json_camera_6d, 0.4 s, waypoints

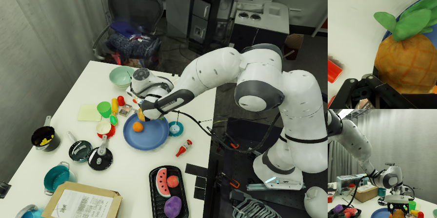R -96 25 1098, -1 48 88, 20 86 -47, 76. Camera 975, 0 -58 -81
{"arm": {"position": [-0.096, 0.025, 1.098], "rotation": [0.979, -0.172, 0.107, 0.202, 0.861, -0.467], "gripper": 0.076}}

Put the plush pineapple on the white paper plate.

{"arm": {"position": [-0.099, 0.003, 1.064], "rotation": [0.978, -0.173, 0.119, 0.209, 0.857, -0.470], "gripper": 0.036}}
